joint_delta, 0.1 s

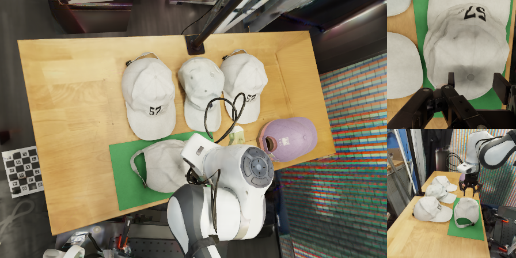R joints 12 -14 -9 -150 -3 136 -103, 418 23 169, 0 0 -100, -95 -30 0, 50. Camera 383 292 886, 19 -35 -92, 15 -91 38

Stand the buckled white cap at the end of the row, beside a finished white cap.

R499507496506500499497500
